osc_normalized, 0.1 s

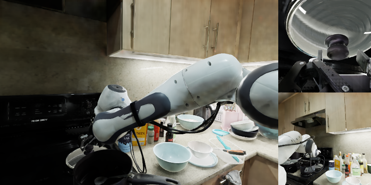R 816 398 113, 49 23 -84, -43 90 0, 64. Camera 175 467 442, 89 -45 -11, -45 -89 3

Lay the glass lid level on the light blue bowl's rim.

[0.005, 0.002, -0.016, 0.000, 0.000, 0.000, -0.45]
